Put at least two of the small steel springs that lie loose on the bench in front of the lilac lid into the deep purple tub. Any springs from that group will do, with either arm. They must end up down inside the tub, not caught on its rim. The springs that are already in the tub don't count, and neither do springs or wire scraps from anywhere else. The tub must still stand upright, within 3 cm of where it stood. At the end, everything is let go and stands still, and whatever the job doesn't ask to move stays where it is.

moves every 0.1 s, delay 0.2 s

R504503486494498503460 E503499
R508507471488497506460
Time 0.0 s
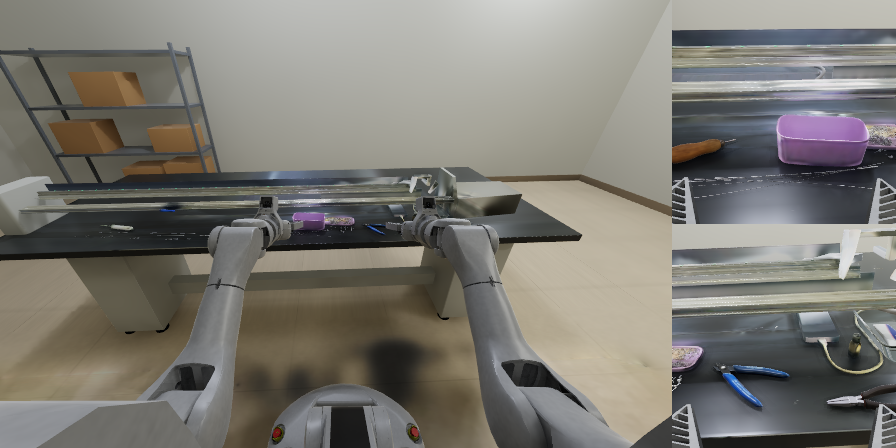C530 R561613441498544590600504501119e553591286 L453610441502543590600500498118e441592285 E500530

R509503477491498504460
R506502478491497504460
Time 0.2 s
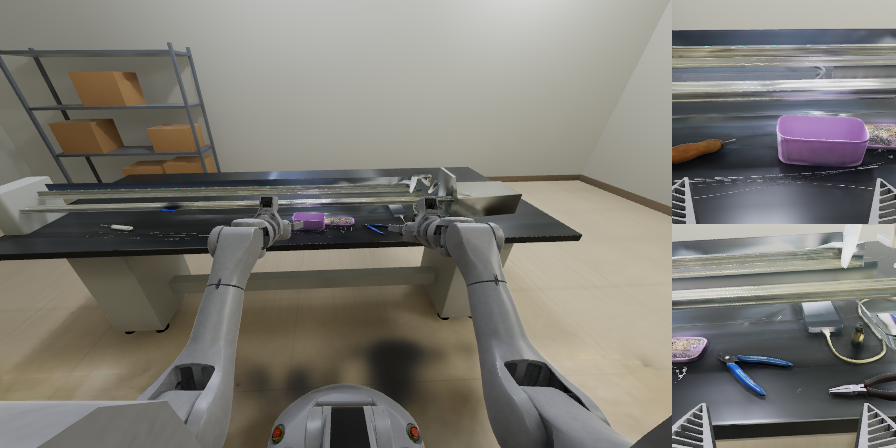C530 R561615437495549587600507502088e554591286 L453610441502543590600500498118e441592285 E500530

R508505471488496505460
R509502478491498503483
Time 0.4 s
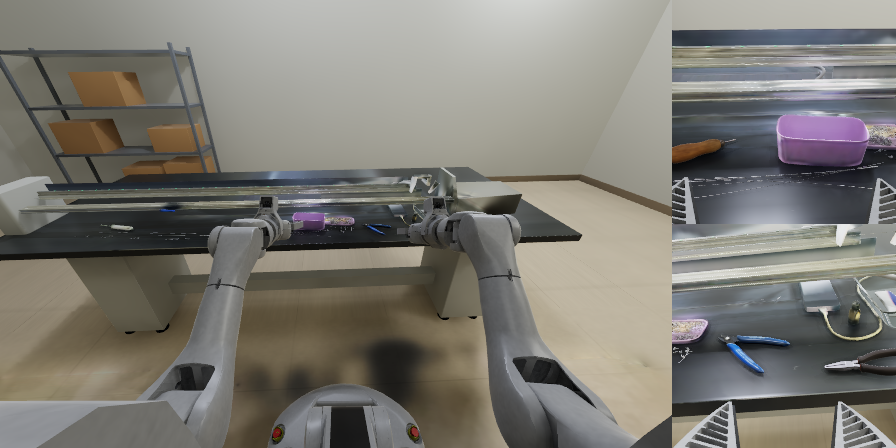C530 R563616432492555583599510503055e556591288 L453610441502543590600500498118e441592285 E500530

R509502477490499502500
R514506470486499502500e582487507
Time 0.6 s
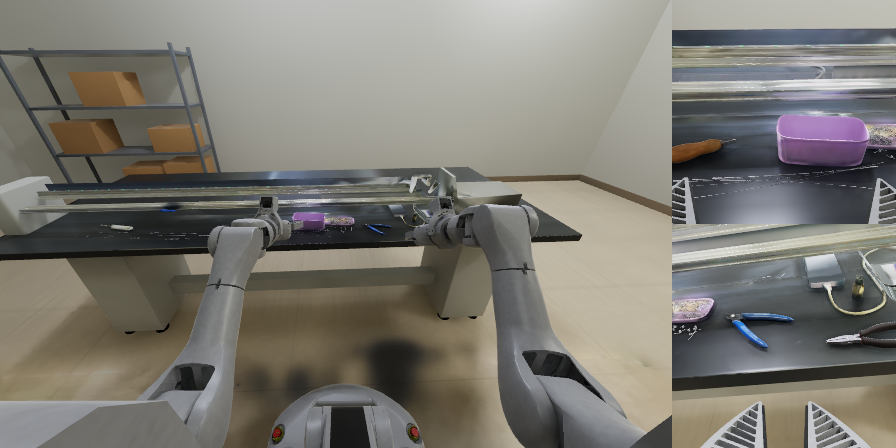C530 R564617427487561578599514505026e560590289 L453610441502543590600500498118e441592285 E500530

R519508469486499501500e577485506
R525510458483500500500e578478506
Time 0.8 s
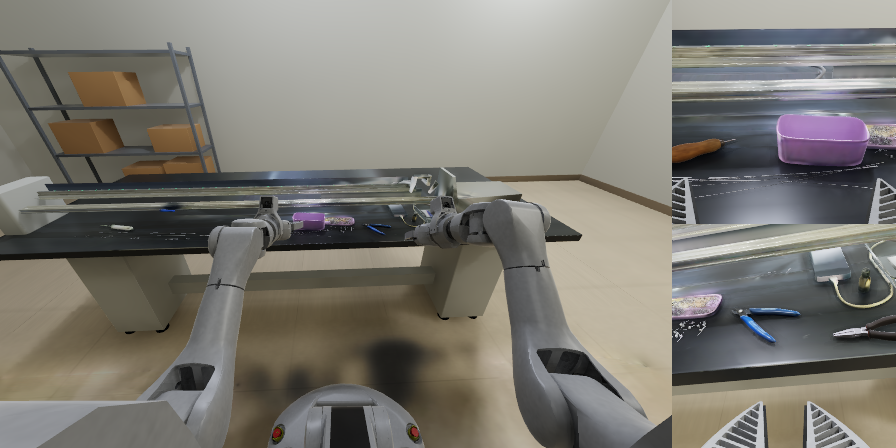C530 R562617425485562577598517506026e566590290 L453610441502543590600500498118e441592285 E500530

R529511450480500499500e574474506
R528508457482501499500e561476504
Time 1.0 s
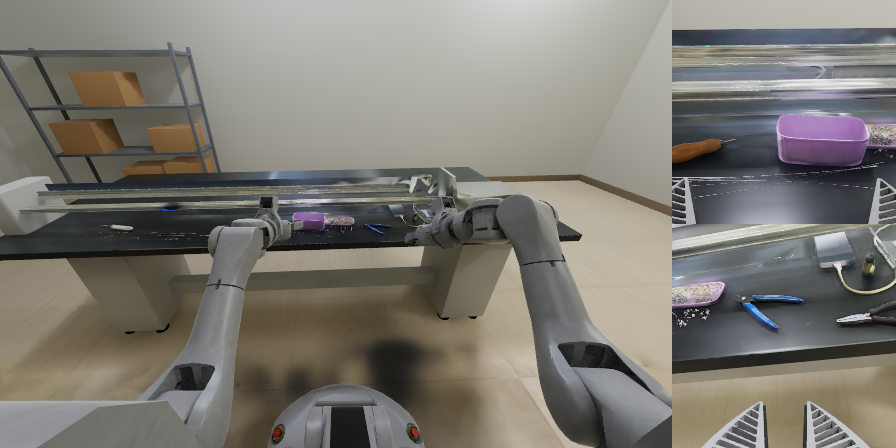C530 R562618422483566573598518507026e574588291 L453610441502543590600500498118e441592285 E500530

R531508454481503498500e552475505
R532508452480504497500e578458496
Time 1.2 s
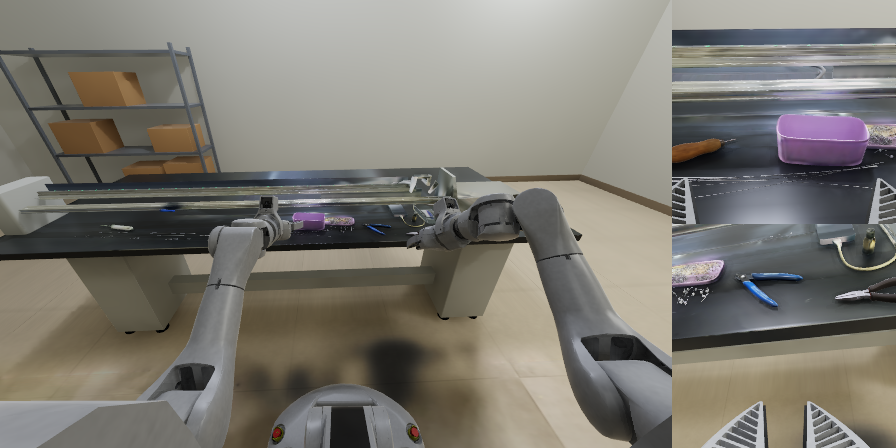C530 R563620416481571567598519507026e583586292 L453610441502543590600500498118e441592285 E500530

R527506464485504497500e571459493
R537506465484508495500e578441491
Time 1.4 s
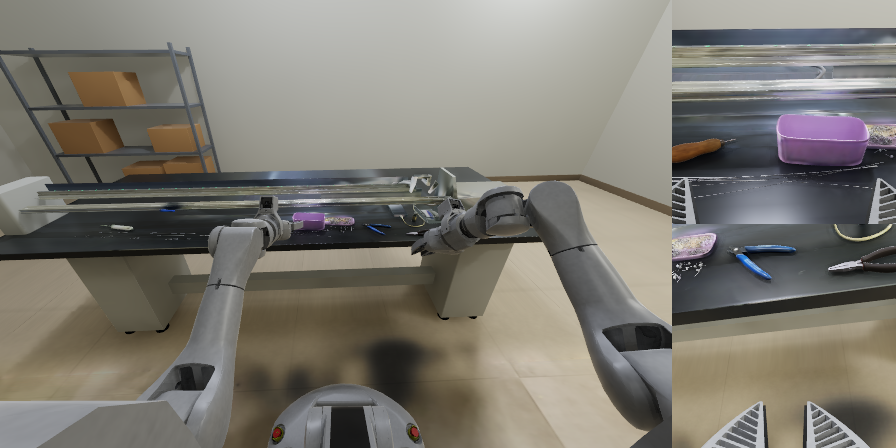C530 R564621409481577560598520505026e592582292 L453610441502543590600500498118e441592285 E500530

R541503470486509492500
R534490489494507494500
